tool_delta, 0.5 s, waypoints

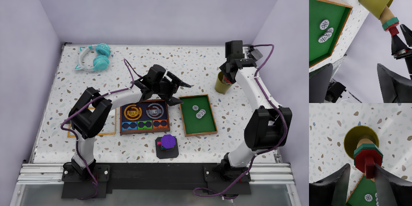R 360 781 581, 45 71 54, 60 21 -78, 42. L 147 820 498, 80 53 28, 35 -79 51, 77. Camera 964, 1 88 48, 100 -1 0

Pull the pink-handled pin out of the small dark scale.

R502500491500500499518 L494496493499500506461
